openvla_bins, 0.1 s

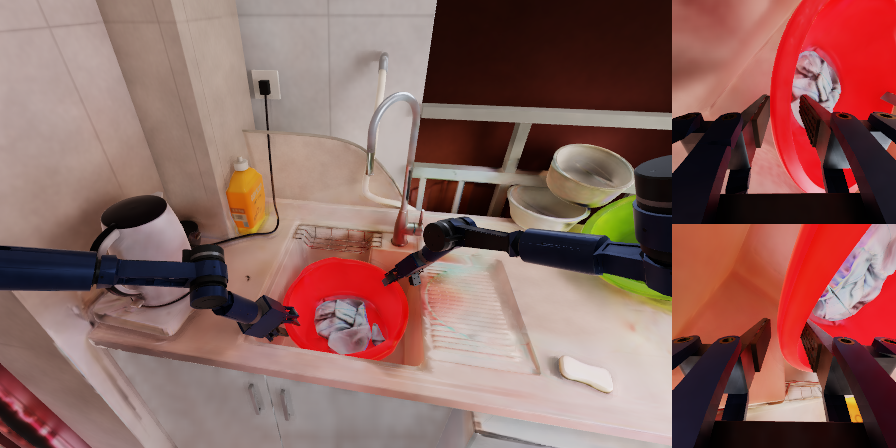R 168 171 978, -36 48 80, -84 22 -50, 31. L -121 271 840, 32 43 85, 75 -66 6, 30. Base. Camera 868, -1 -81 -58

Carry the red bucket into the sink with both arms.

129 127 128 128 128 128 109 128 128 128 128 128 128 109 128 128 128
